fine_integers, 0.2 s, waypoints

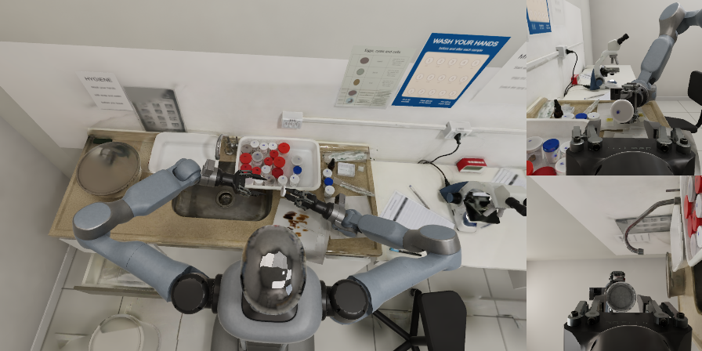R 413 -52 183, 26 93 25, 0 26 -97, 43. L 418 34 208, 0 -96 -28, -100 1 -1, 61. Camera -110 22 1268, 48 2 -88, 6 -100 1
41304,-5191,18301,-13006,2238,-1709,4291,41818,3415,20800,14030,-14273,10703,6103

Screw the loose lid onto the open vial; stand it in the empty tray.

41426,-5166,18328,-13019,2267,-1721,2436,41815,3144,20702,14024,-13956,10742,5975
